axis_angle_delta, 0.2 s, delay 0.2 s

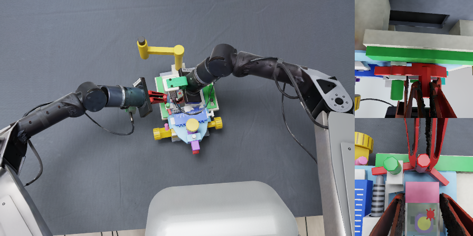R 487 10 121, -5 51 -86, 99 10 0, 33. L 481 59 132, 11 -78 -61, 99 15 -1, 11. Camera 169 47 1035, 26 -3 -97, -10 -99 0

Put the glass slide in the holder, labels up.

right position: 0.0 0.0 -0.6; rotation: 0.04 0.75 -0.67 0.2; gripper: 0.0
left gripper: 0.0
